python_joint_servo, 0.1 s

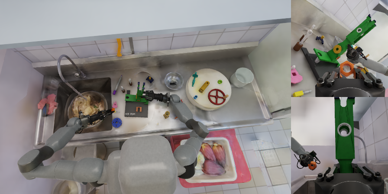R joints -33 56 -18 58 66 31 -73, 507 -18 164, 15 95 28, 99 -15 0, 28. L joints 1 -10 72 -95 -97 0 53, 391 197 160, 34 -92 -18, -61 -36 70, 34. Camera 75 -44 1285, 34 -2 -94, -10 -100 -2
right.servo_j([-0.578, 0.973, -0.307, 1.019, 1.146, 0.534, -1.280])
right.gripper.move(0.028)
left.servo_j([0.011, -0.168, 1.262, -1.653, -1.694, 0.003, 0.917])
left.gripper.move(0.034)

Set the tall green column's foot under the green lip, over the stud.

right.servo_j([-0.564, 0.960, -0.323, 1.065, 1.114, 0.504, -1.239])
right.gripper.move(0.000)
left.gripper.move(0.000)
